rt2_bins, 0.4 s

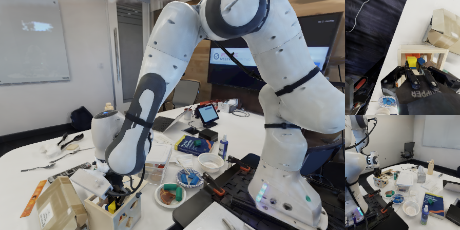R 371 402 126, 1 0 -100, 95 33 0, 29. Camera -93 579 633, 68 -65 -33, -68 -73 4

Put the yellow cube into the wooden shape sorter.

0 128 128 126 128 128 128 254
